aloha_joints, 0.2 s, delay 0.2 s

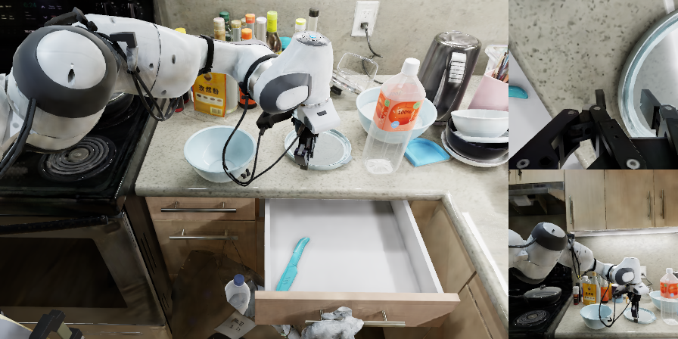R joints 13 67 -50 -71 55 122 52, 739 -252 33, 11 -3 -99, 99 -5 12, 40. Camera 33 -372 655, 68 26 -68, 35 -94 0
[0.227, 1.165, -0.879, -1.231, 0.963, 2.122, 0.913, 0.45]

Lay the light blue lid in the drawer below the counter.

[0.206, 1.215, -0.863, -1.181, 0.975, 2.151, 0.915, 0.45]
